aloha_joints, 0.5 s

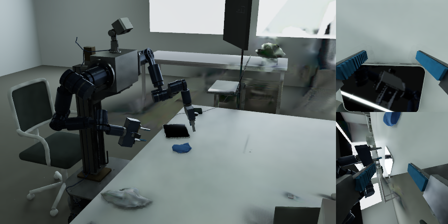R joints 61 -105 68 123 32 -55 -148, 244 -112 80, 51 77 -38, -25 -28 -93, 62. L joints -116 -106 141 -89 2 115 -79, 443 198 41, 19 11 -98, 46 -89 -1, 92. Camera 953 -1675 852, -32 88 -34, 94 34 0
[-2.018, -1.856, 2.467, -1.550, 0.039, 2.014, -1.375, 1.00, 1.072, -1.829, 1.190, 2.138, 0.565, -0.962, -2.585, 0.67]

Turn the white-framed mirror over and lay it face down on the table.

[-2.012, -1.873, 2.476, -1.502, 0.043, 1.972, -1.382, 1.00, 1.257, -1.424, 0.463, 1.700, 1.171, 0.183, -2.822, 0.66]
